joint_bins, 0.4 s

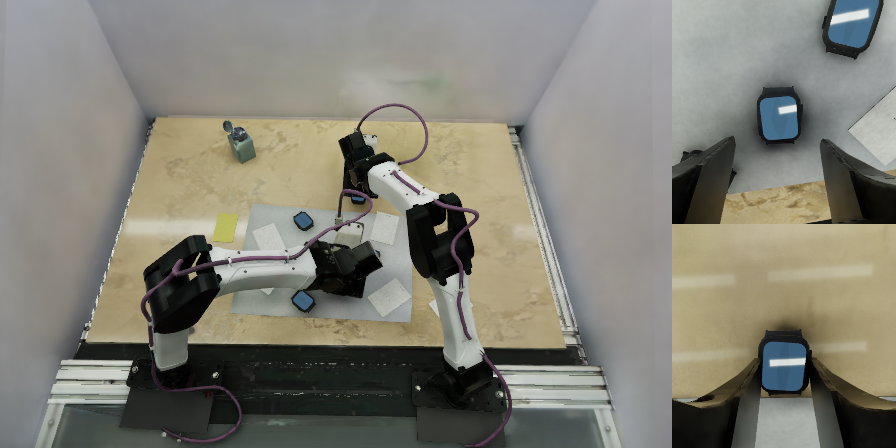R joints 28 133 107 -33 15 24, 493 -75 33, 55 0 -84, -1 -100 -1, 41. L joints -64 108 75 -36 -26 -50, 220 -35 55, 51 -9 -85, -16 -99 1, 69. Camera -156 -34 966, 50 1 -86, 6 -100 2

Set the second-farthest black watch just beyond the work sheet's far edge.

128 129 128 128 129 129 105 128 128 126 130 128 128 205
